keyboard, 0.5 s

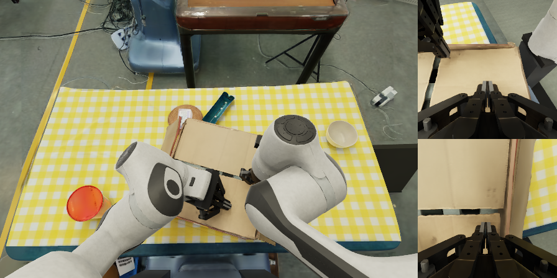R 140 668 140, -1 100 -9, 96 -2 -29, 1. L 43 669 87, 66 72 -21, -30 0 -95, 1. Camera 876, -1 91 40, 100 1 0

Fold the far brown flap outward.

R> d1 f13 w3 x1 L> f12 x1
